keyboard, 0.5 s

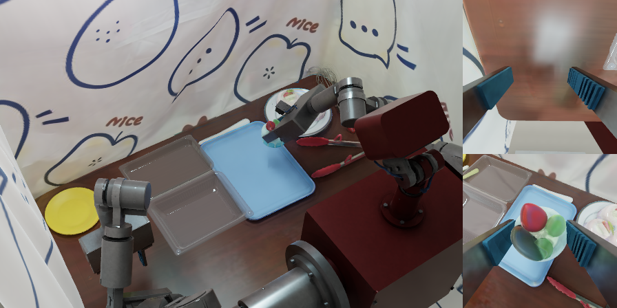R 113 1112 1008, -49 82 31, 54 0 84, 59. L -240 1185 644, 1 100 0, 84 -1 54, 74. Camera 1274, 0 77 64, 100 0 0

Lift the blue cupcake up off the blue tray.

R> a2 r3 s2 x4 L> d5 f3 w11 i2 e2
